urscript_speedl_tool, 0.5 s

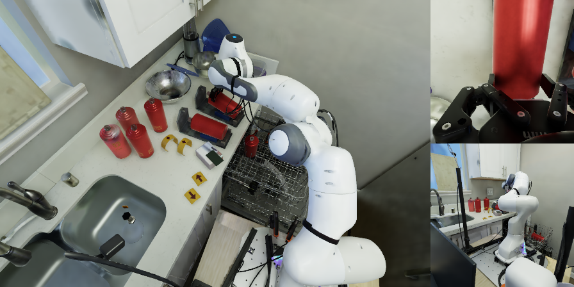R 9 771 826, -18 97 13, -52 2 -86, 75. Camera 878, 0 83 56, 100 0 0

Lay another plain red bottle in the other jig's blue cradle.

speedl(in_tool([-0.004, 0.000, 0.011, 0.00, -0.03, -0.01]), a=5)
rq_move(81)
